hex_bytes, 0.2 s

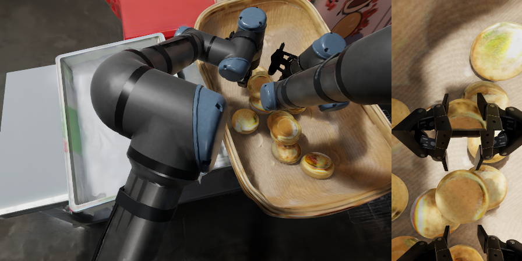R 286 828 584, -18 95 24, 40 -15 90, 48. L 181 826 628, 11 99 12, 41 -16 90, 49. Camera 894, -1 89 45, 100 1 0

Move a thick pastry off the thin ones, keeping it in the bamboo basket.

7FB80181C8008008007408007FC81780080080071F
